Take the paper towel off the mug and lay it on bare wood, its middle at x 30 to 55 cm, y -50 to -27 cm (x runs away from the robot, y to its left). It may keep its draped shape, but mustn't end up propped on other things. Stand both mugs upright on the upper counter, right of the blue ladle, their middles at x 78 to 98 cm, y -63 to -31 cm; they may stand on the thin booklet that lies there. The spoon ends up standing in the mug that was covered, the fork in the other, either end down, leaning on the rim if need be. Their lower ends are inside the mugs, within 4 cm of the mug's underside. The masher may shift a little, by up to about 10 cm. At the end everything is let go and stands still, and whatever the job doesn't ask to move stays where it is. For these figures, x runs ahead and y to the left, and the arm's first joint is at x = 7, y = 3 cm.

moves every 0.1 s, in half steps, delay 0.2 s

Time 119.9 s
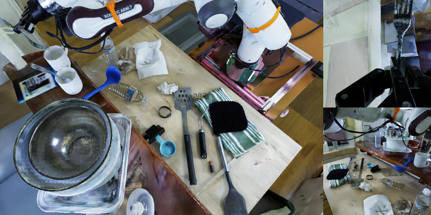C563 R374634397415551489512499401010e543611411

hold
R500504502
hold
hold
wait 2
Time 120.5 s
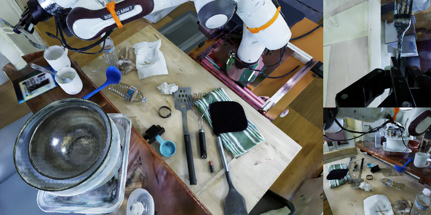C563 R374634398415551489512499401010e543612410

hold
R502514502
R504528504
R506550506
R508568504
R512582500
R514584500
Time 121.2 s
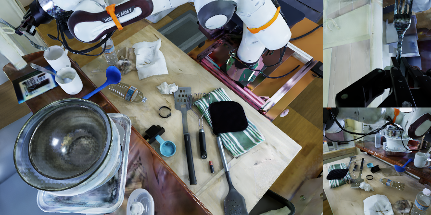C563 R374640399414551491510499401010e542612410

R514566500
R514554502
R516546502
R518556502498496494490
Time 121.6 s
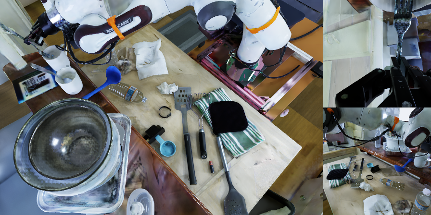C563 R374648398413549491510500401010e542613410

R520560502498496492490
R520564502500496492490
R516542502500496496490
R514528500
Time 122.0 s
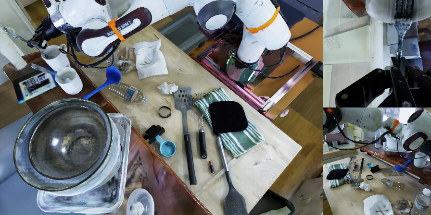C563 R376655399414551491510499401010e542613410

R512522500
R510516500
R510516500
R510516500
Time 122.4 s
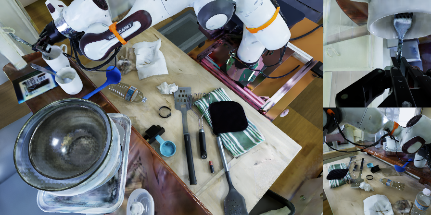C563 R377658399415551491510500401010e542613410

R508512500
R508510500
R506506500498496498540
R506504500498496498540
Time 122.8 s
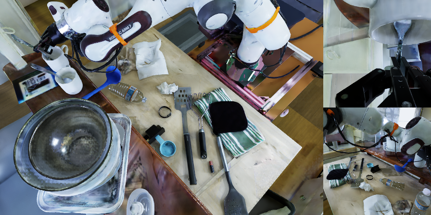C563 R377660399414551491510500401010e542614411

R506504500498496500540
R506504500500496500530
R506502498500496500521
R506500498502496498511
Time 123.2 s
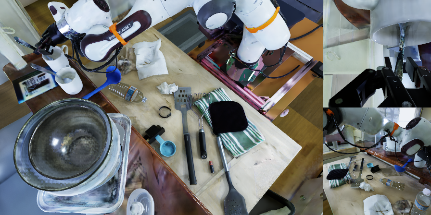C563 R377660399414551490511498401044e541614411

R506498498
R506498498
R506498500
R506498500
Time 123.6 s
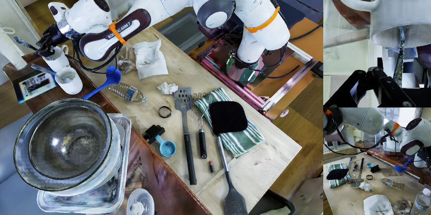C563 R377661399415551489512499401050e541613411

R504500500
hold
hold
hold
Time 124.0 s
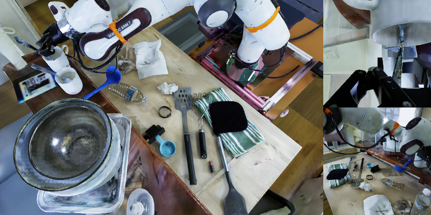C563 R378660399415551489512499401050e542613412

hold
hold
hold
hold
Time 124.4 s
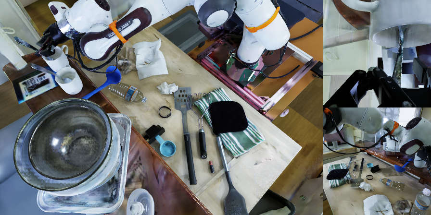C563 R378661399415552489512499401050e542612412

R510486502
R522474504
R544452507
R564436509
R578420509500500500522
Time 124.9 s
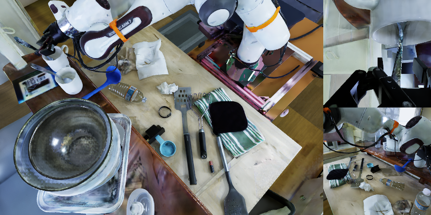C563 R380657399415552489512499401050e545608412

R588412507500500500522
R582420505500500500536
R574432505500502500526
R554464505502502498517
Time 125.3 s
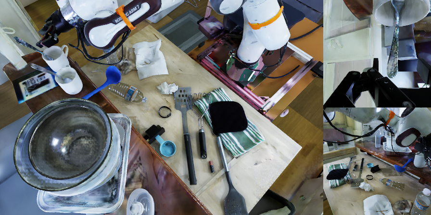C563 R388645400415551488513498401071e552599413

R534488506502502498507
R518504504
R508510504
R502508504
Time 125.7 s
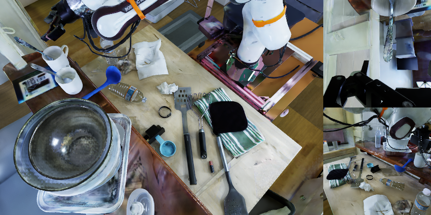C563 R394639400415551488513499401088e558593414

hold
hold
R498496500
R498496500
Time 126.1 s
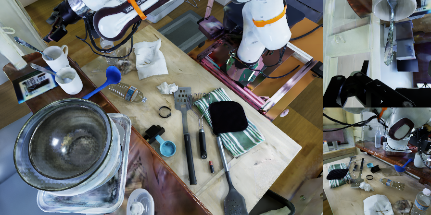C563 R395640401415552489513499401088e559592414

hold
hold
hold
hold
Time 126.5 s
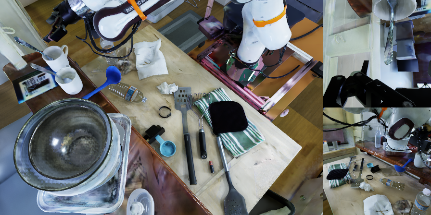C563 R395640401415552489512499401088e559592413

hold
hold
hold
hold
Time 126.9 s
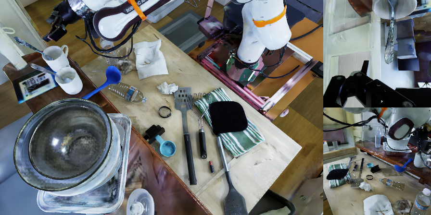C563 R395640401415551489512499401088e559592413

R516510496500502496500
R532516490500506494500
R560524483500510490500
R582528477498512488500
R582524479498510488500
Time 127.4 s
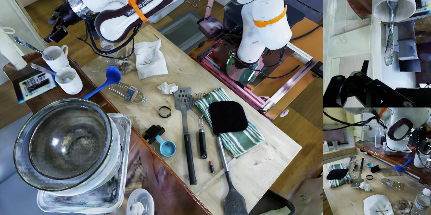C563 R398642399416554492509499400088e562591410

R590528481496512486500
R594532487498512484500
R602536485498514482500
R580530489496510486500
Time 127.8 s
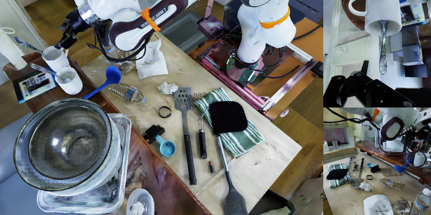C563 R409646396418557498502499400088e570587405

R584534485496510484500
R586538487496510482500
R596540485496514480500
R576532485496510482500
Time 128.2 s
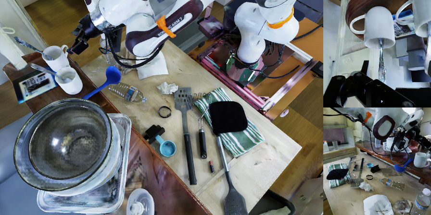C563 R420649393421561502496498400088e578584400

R578534483496510482500
R580538485496510480500
R592540485498512480500
R572532485498510484500
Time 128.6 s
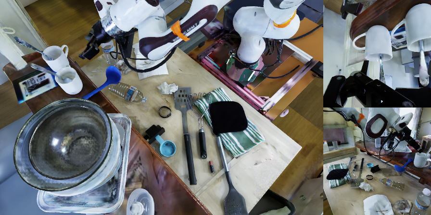C563 R431654391426567506490497401088e587582397

R574534483498510484500
R576536485500512482500
R584538485500514482500
R564528487502512486500
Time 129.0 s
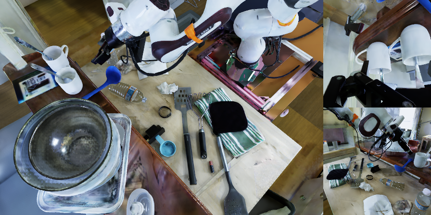C563 R441658388430571507486496401088e594581396

R566530485502514486500
R572534487502516484500
R584538485502518482500
R566528487502514488500
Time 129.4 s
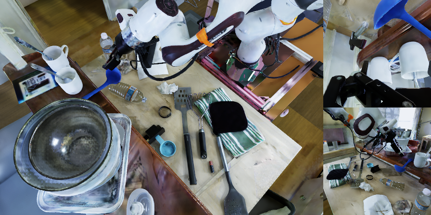C563 R452663385436576511480497402088e602581392

R564534487502514488500
R564544489502516486500e540516468
R572556487500516484500
R556544489500514486500
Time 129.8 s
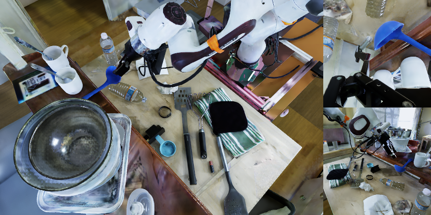C563 R460668382441579514474498403088e607582389

R550552487500514486500
R546564487500514484500
R548578483498516482500
R536564488500512486500
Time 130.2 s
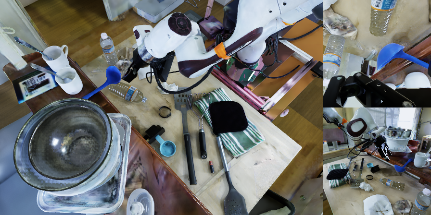C563 R468675380446582517469500405088e610583387

R524570490500514486500
R516578494500516484500
R514594492500518482500
R508570492500514484500
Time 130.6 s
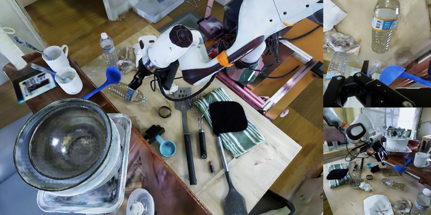C563 R474687378453586520463501407088e608585384

R500564490500514486500
R496558488498512486500
R494558486498512486500
R494554488498512486500
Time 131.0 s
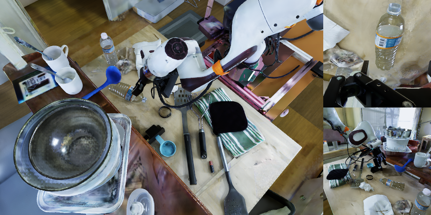C563 R475697378458588522458503409088e604587380

R492544488500510488500
R492536488500508488500
R494532488500508490500
R494530488498508490500
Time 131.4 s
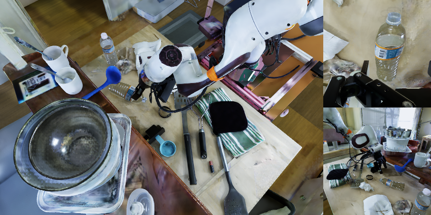C563 R475703377462589524455505411088e600589378

R496528488498506490500
R496528488498506490500
R496528490498506490500
R496524490498506492500
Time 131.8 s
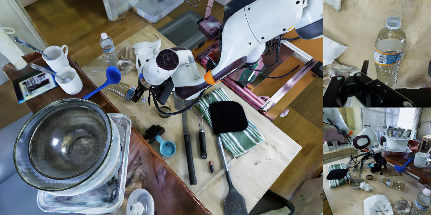C563 R475706377464590524454505412088e598591377

R494520490500504492500
R496514490500504494500
R496512490500504494500
R496510490498504494500
